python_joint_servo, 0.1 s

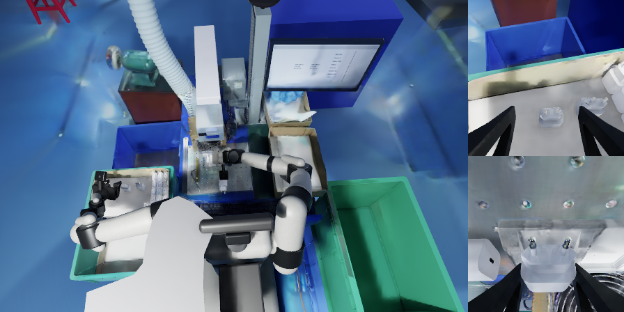R joints -51 18 -74 -84 -74 -13 -59, 503 30 30, 50 0 -87, 1 100 1, 43. L joints -20 88 -56 -74 79 -24 -31, 386 553 57, 80 -17 -57, -21 -98 0, 56. Camera -178 18 1226, 50 -3 -87, -7 -100 0
right.servo_j([-0.895, 0.312, -1.299, -1.466, -1.299, -0.232, -1.023])
right.gripper.move(0.043)
left.servo_j([-0.346, 1.528, -0.980, -1.296, 1.384, -0.422, -0.539])
left.gripper.move(0.056)

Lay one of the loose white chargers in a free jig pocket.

right.servo_j([-0.896, 0.311, -1.299, -1.468, -1.297, -0.231, -1.026])
right.gripper.move(0.054)
left.gripper.move(0.057)
